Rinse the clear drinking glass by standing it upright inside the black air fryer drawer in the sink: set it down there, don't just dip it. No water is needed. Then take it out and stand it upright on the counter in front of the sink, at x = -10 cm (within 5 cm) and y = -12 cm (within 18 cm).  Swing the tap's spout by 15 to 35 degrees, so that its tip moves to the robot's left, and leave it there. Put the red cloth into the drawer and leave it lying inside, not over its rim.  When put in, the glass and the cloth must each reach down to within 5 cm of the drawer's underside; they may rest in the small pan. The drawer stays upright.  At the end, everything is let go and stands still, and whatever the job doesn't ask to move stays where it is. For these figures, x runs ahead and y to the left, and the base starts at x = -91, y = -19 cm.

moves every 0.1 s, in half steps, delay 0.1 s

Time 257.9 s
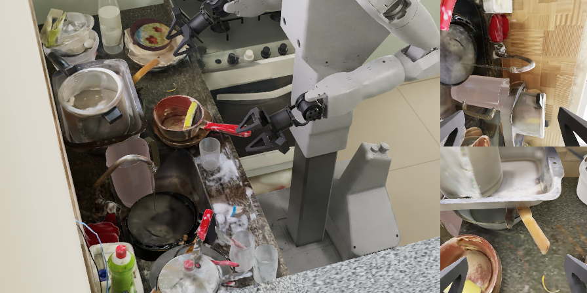C545 R458876737423559474469501595089e589868806 L515877627411535471466406492089e654855703 E500553

E500506
hold
hold
L495504509489508494500
L489510520481518487500
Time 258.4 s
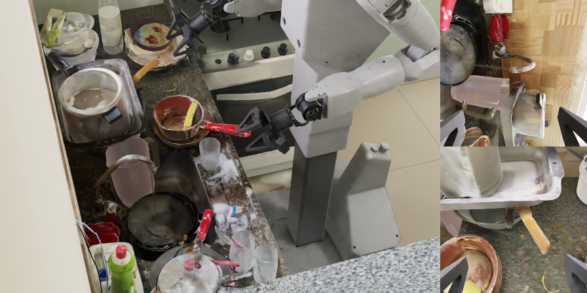C545 R458876737423559474469501595089e589868806 L515877627411535470465407494089e655856700 E500560

L483518534470530482500e548508385
L479524539463536477500e549510362
L476530547452542472500e539510355
L473534552445548469500e522512360
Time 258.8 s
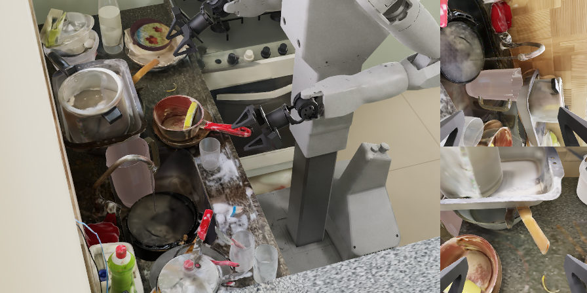C545 R458876737423559474469501595089e589868806 L512880633411540478456411513089e659857690 E500560

L469532555445550469500e506514365
L470532553445550469500e491516373
L471530550447548470500e480518382
L471526543452544474500e467518395
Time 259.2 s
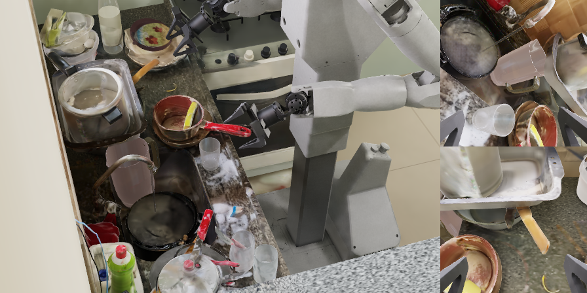C545 R458876737423559474469501595089e589868806 L507888645417554489451436559089e659860667 E500560

L471520537457540478500
L474520534459538478500
L473520537459538476500
L472520535459536476500
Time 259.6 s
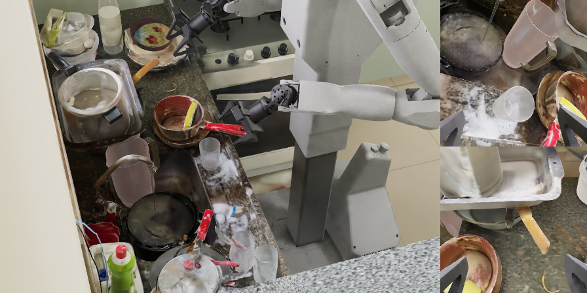C545 R458876737423559474469501595089e589868806 L503894654425566494463465586089e651864650 E500560

L471518531459536478500
L471520531458536480500
L470532522469528479500
L467542512479520481500e426512457
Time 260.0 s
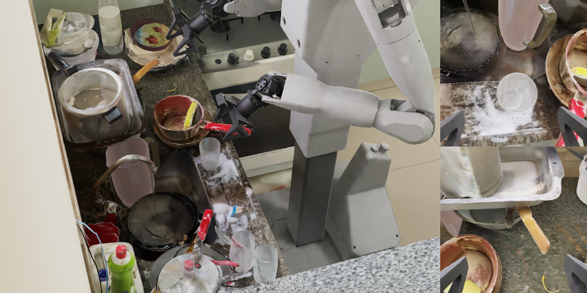C545 R458876737423559474469501595089e589868806 L499900662436576493483495598089e639868640 E500560

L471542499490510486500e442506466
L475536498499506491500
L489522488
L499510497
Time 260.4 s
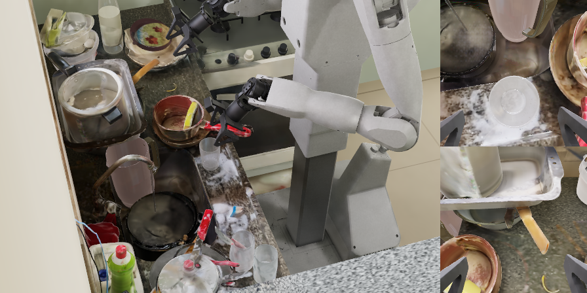C545 R458876737423559474469501595089e589868806 L494908662441580492487501599089e630869636 E500560

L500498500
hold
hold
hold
